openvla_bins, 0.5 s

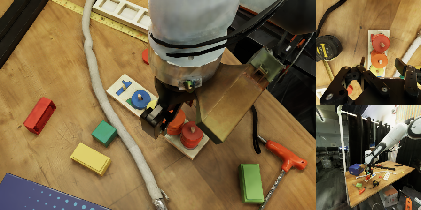R 29 19 537, 0 46 89, -64 68 -35, 66. Camera 546, 0 -45 -89

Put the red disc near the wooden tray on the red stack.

113 74 139 128 169 210 208
